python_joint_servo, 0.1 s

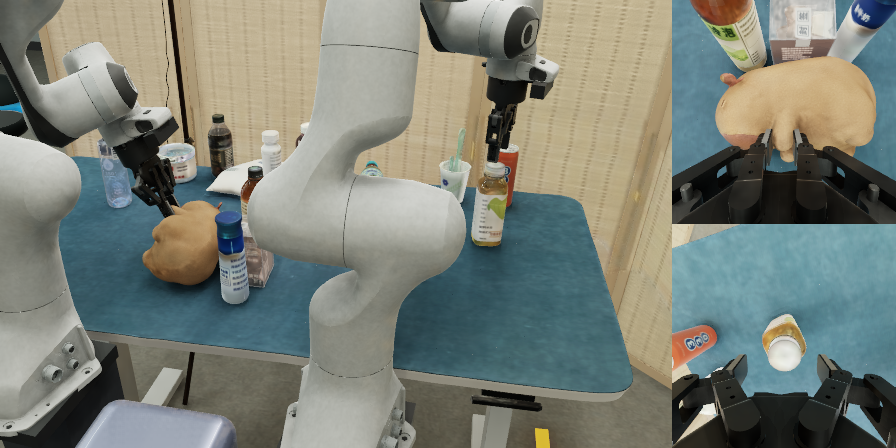R joints 1 19 -17 -107 7 125 38, 608 -402 213, 0 1 -100, -98 21 0, 70. L joints -9 -12 11 -164 -39 148 75, 353 210 127, 4 -38 -93, -99 -10 0, 20. Camera -635 -405 713, 84 23 -49, 27 -96 0
right.servo_j([0.022, 0.337, -0.295, -1.869, 0.122, 2.189, 0.671])
right.gripper.move(0.070)
left.servo_j([-0.163, -0.214, 0.187, -2.857, -0.687, 2.577, 1.302])
left.gripper.move(0.020)

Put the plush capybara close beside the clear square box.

right.servo_j([0.022, 0.348, -0.293, -1.887, 0.127, 2.218, 0.669])
left.servo_j([-0.160, -0.213, 0.183, -2.856, -0.669, 2.571, 1.291])
left.gripper.move(0.037)
